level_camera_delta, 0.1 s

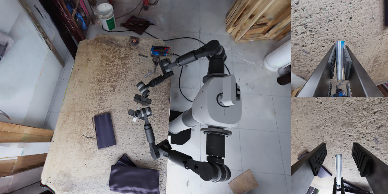R -42 1274 345, -19 98 -2, 93 17 -32, 45. L -83 1276 236, -13 98 14, -93 -17 33, 12. Camera 1436, 0 95 31, 100 0 0

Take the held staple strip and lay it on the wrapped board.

R500500500500500500501 L465507452498498498488
